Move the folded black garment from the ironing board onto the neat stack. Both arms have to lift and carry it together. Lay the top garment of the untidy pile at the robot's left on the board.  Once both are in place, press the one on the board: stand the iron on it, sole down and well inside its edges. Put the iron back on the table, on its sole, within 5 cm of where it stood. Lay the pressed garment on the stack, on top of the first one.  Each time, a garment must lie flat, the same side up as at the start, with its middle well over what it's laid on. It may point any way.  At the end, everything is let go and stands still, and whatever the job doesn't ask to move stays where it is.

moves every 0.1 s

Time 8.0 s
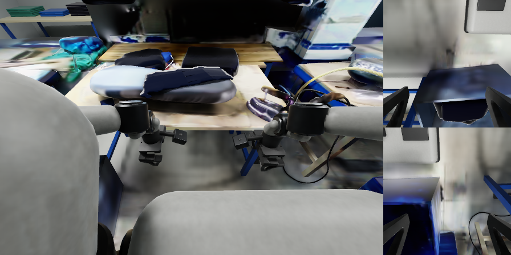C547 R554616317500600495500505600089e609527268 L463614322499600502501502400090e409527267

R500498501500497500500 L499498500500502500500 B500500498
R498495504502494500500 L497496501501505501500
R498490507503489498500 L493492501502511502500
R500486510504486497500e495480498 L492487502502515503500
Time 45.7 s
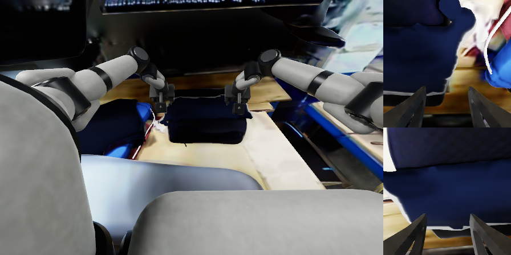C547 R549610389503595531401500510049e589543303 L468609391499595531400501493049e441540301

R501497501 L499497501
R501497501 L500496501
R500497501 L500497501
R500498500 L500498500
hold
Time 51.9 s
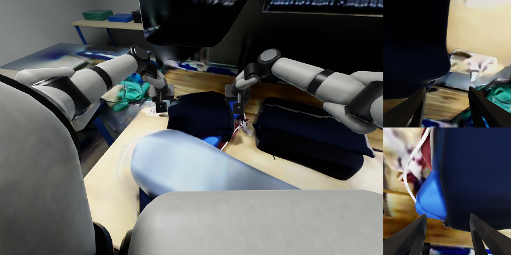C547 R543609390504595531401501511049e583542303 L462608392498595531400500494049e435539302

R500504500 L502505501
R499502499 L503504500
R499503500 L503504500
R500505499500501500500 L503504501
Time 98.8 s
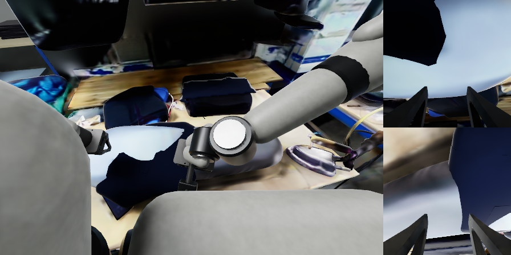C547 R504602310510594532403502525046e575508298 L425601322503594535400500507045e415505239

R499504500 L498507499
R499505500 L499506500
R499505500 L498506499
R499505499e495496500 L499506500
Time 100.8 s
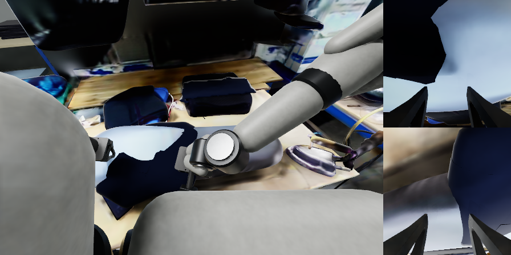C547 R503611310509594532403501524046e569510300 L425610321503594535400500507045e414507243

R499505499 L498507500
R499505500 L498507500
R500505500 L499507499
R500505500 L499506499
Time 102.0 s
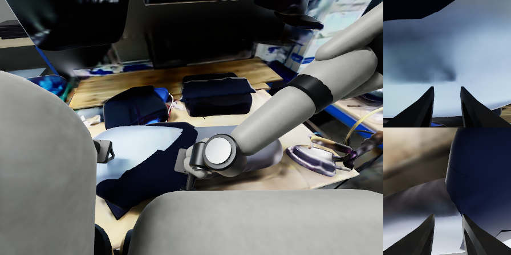C547 R503614310508594533403500524021e568512302 L424613322502594535400499507021e414509244

R502500500500500499470 L499500500500500500470
R501500500500500499490 L501500500500500499490
R501500500500500500492 L501500500500500499491
R501500500500500500492 L502500500500500499491
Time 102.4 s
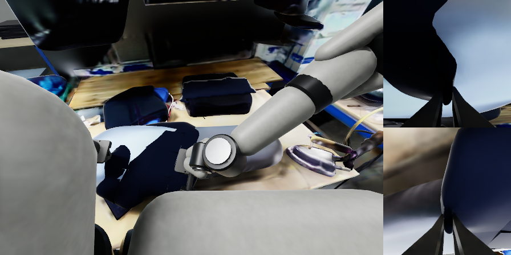C547 R503614310509594533403501524009e568512302 L424613322502594535400499507011e414509244

R501500500500500500492
hold
hold
hold
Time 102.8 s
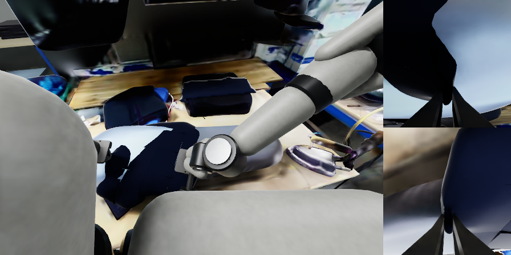C547 R503614310508594533403501524009e568512302 L424614322502594535400500507011e414509244

hold
hold
R500494499 L500494500
R499488499 L501488500
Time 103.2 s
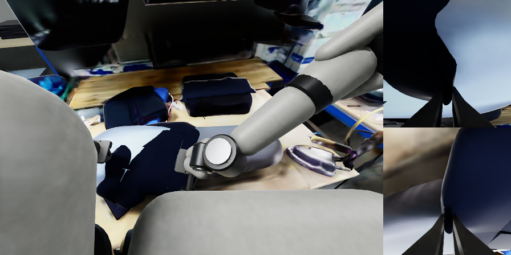C547 R503614310508594533403500523009e568512302 L424614322502594535400500507011e414509244

R494476501500501500492 L504477498
R491466502 L506466499500501501491
R486460503 L509459500
R484460503 L512457499
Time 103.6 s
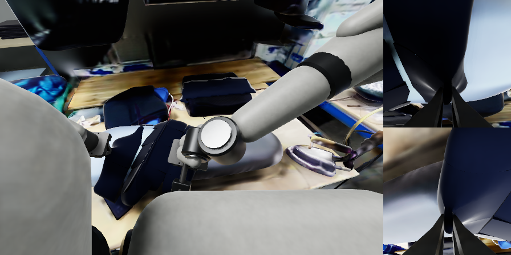C547 R498601311508594532403500524008e570506298 L430601320504594533400502508009e416505238

R484454503 L511453499
R489451502 L506449500
R495451503 L501449501
R498453502e508475481 L499451501
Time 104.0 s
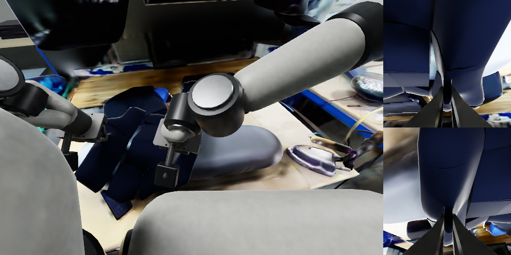C547 R494583311508594532403500524008e572499294 L434583320504594533400502508009e418501232

R500465501e505478483 L498464501
R499474502 L498475501
R500488499 L497488499
R500494499 L496493500
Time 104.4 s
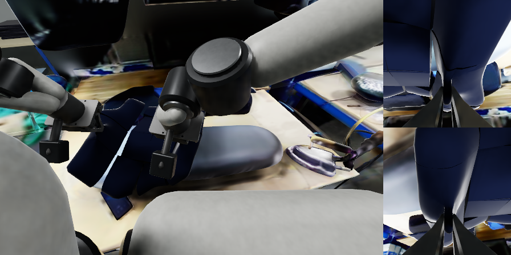C547 R493576312508594532403500525008e573494290 L435575320504594534400502508009e419500230

R500496499 L495497500
R500496499 L495497500
R500496499 L496497500
R500496500 L496497500
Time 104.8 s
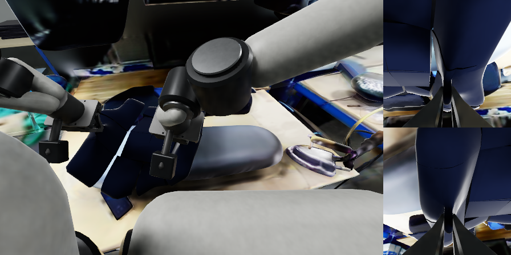C547 R493575312509594532403500525008e573494290 L435575320504594534400501508009e419500229

R499496500 L496497500
R500498500 L498498500
hold
hold
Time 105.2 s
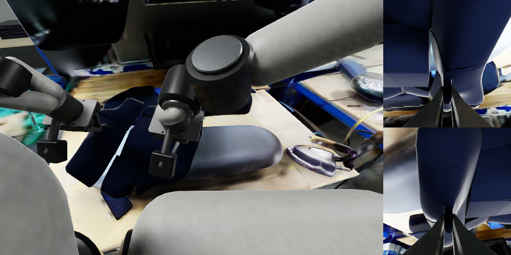C547 R493575312509594532403500525008e573494290 L434575320503594534400501507009e419500229

B504499500
B508496500
B513494500
B516492500
B517491499
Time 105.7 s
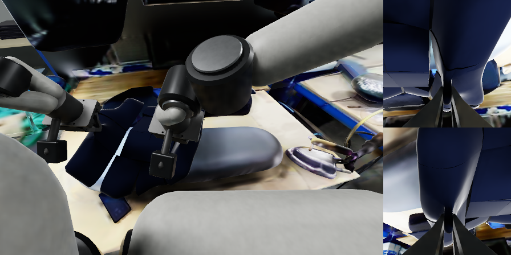C547 R492578305508594533403500524008e572497284 L433578313503594534400501507009e419503222

B517491499
B517491499
B517491500
B517491500
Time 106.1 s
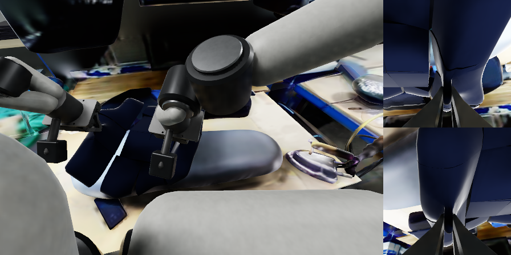C547 R495573311509594532403500525008e575493290 L435573320503594534400501508009e420498229

B517491499
B517491499
B517491500
B518491500
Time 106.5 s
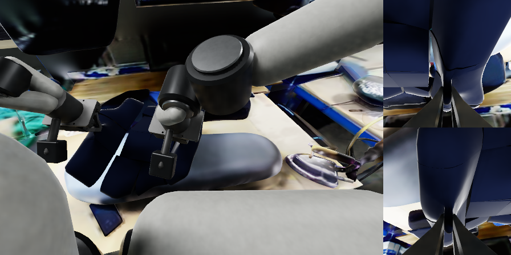C547 R495577306508594533403500524008e576496285 L436577314503594534400501506009e422502223

B518491499
B518491499
B517491499
B517491499
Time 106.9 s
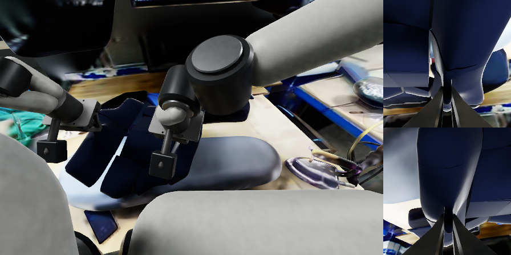C547 R494570309508594533403500524008e574489288 L435569317503594534400501507009e420494226

B517491499
B517491499
B517491499
B517491499
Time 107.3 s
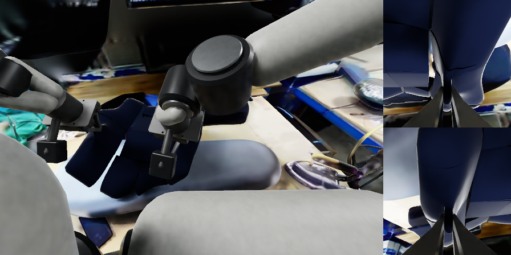C548 R493574310508594533403500523008e573493289 L434573317502594534400501506009e420498226

B517491499
B518491499
B518491499
B518491499
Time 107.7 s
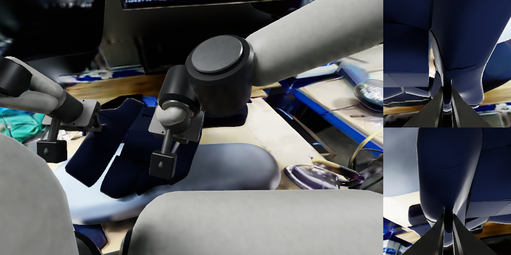C547 R495575310509594532403500524008e575495288 L435575318503594534400500507009e420500227

B517491499
B517491499
B517491500
B517491499
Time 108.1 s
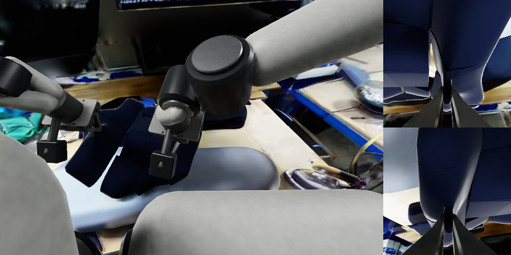C547 R492574313508594533403500524008e572493293 L432574321503594534400500506009e418499230

B517491499
B517491499
B517491499
B518491499
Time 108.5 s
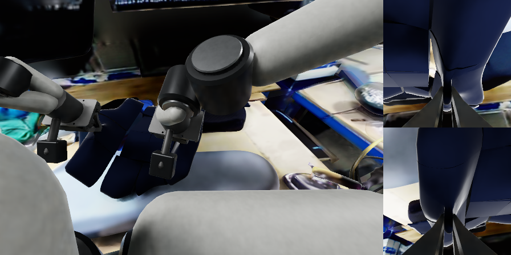C547 R493575310509594532403500525008e573495288 L434575318503594534400500508009e419500227

B518491499
B518490499
B517490499
B517490499
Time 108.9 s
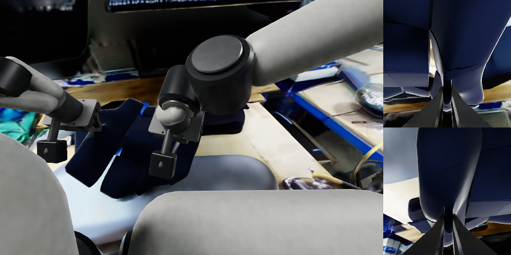C547 R495574310509594532403500524008e575494288 L435574318503594534400500507009e420499227

B517491499
B517491499
B517491499
B517491500
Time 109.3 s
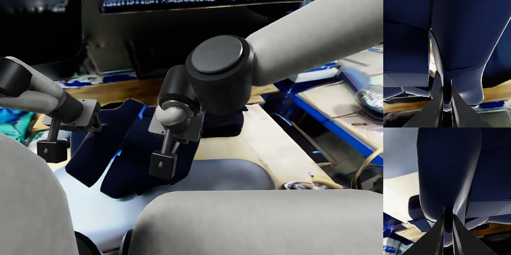C548 R494575308508594533403500524008e574494287 L434575316503594534400500507009e420500225

B517491500
B518491499
B513493499
B509495499
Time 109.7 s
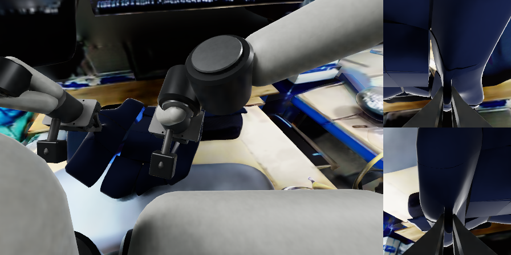C547 R494576310509594532403500524008e574496288 L435576318503594534400500507009e420501227

B504498500
hold
hold
hold
R503500506 L503500506
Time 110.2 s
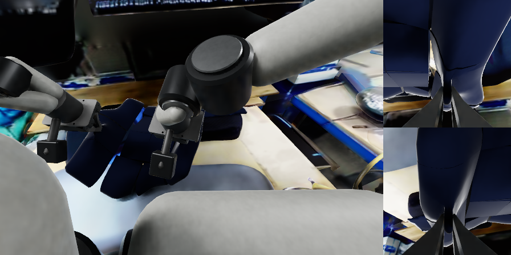C547 R496573312509594532403500525008e576492290 L436572320503594534400500508009e421497230

R507500513 L507500512
R515501528 L517502525500499499493
R522503540501499500492 L523505535
R527505547e518503492 L529507543501499499493
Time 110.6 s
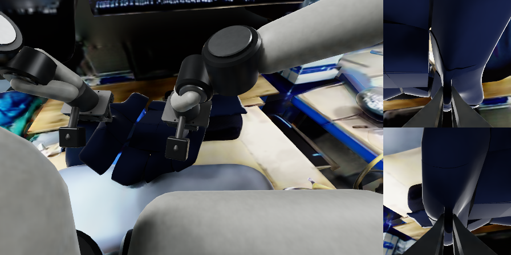C547 R501573321510594533403502523008e580493288 L441572329501594535400499506009e418499239

R527505548501499501492e515504494 L531507545501498499493
R527504550 L532507545
R527505549501499502492 L532506546500499498493
R527505549501498502492 L532507545500499498493
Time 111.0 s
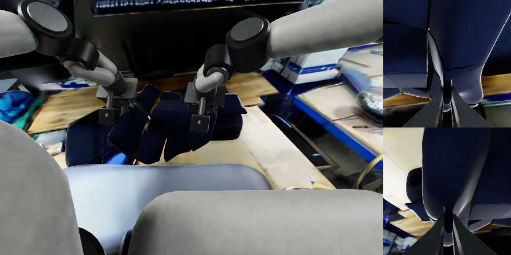C547 R514576343509593534402502521008e586497288 L453574350500593536400499503009e418505260

R526503549 L532507545501498499493
R525504549501499501492 L533507545
R525505548501498501492 L533507545500499498493
R524506548501498501492 L533507544500499498493
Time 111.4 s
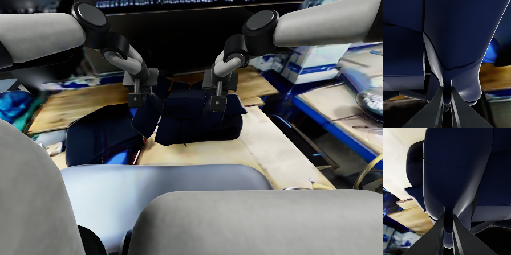C547 R527577364510593536402502520008e587502291 L463576369499592538400499500009e423512279

R521506547501497502492 L533508542500499499493
R520507546500497502492 L534508543
R521507546500497501492 L534508543500499499493
R518510543501497501492 L531512540
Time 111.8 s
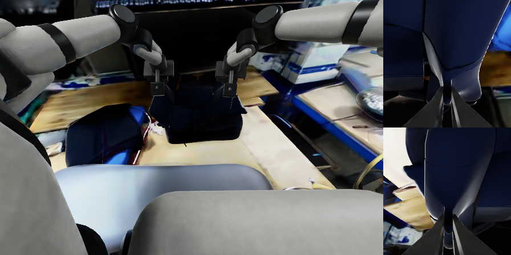C547 R537578382509592538402502517008e585507296 L473577385499592539400500497009e433518294

R515514539500497502492 L530515535500500500493
R507526525 L521527523
R502536514 L516536513
R495545504 L508546504
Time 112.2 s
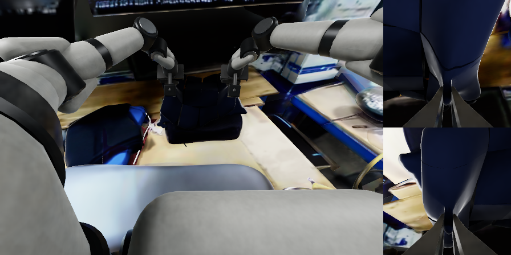C547 R544588394508592538401502515008e580516303 L481588397498592540400499497009e444527304

R493547500 L502549500
R499542500 L498545498
R503540498 L495541498
R507529499 L491531499
